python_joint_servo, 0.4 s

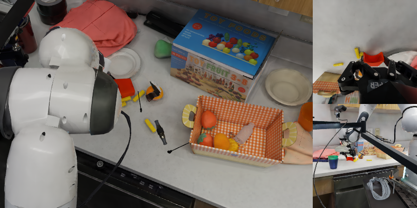R joints 29 37 13 -107 -56 140 115, 535 376 23, 38 -23 -90, 51 86 0, 73. Camera 66 -216 1060, 42 36 -84, 66 -76 0
arm.servo_j([0.498, 0.653, 0.228, -1.871, -0.972, 2.437, 2.002])
arm.gripper.move(0.073)

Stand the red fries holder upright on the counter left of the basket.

arm.servo_j([0.381, 0.541, 0.328, -1.937, -0.787, 2.371, 1.678])
arm.gripper.move(0.032)
